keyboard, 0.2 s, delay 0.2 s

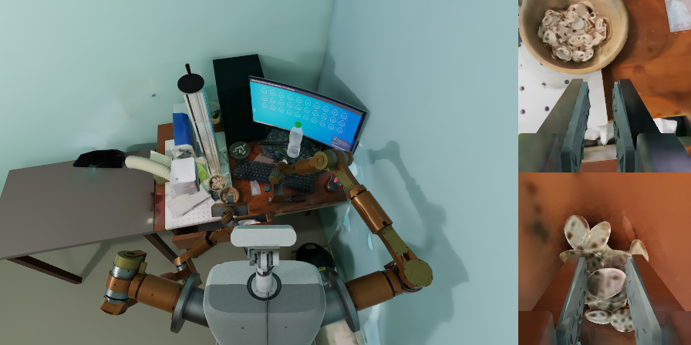R 43 1351 697, -13 99 0, -1 -1 100, 15. L -152 1246 597, -2 81 59, 100 -1 5, 9. Camera 1384, -2 85 53, 100 2 0

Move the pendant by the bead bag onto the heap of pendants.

R> f3 x2 L> x1
